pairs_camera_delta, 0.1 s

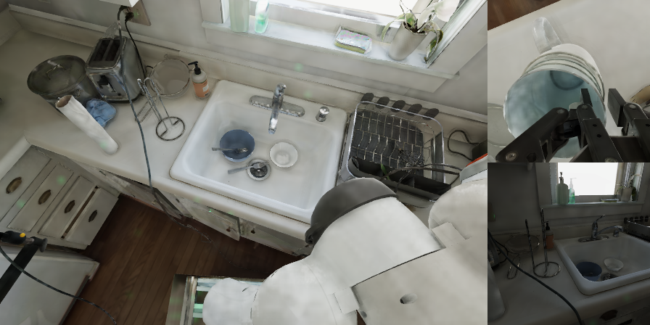R 637 199 621, 8 50 86, -77 -51 37, 25. Camera 815, 0 -45 -89

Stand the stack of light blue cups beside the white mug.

position x=-1 y=-1 z=+0 rotation rx=-0.3 ry=+0.0 rz=+0.4 grip=-1
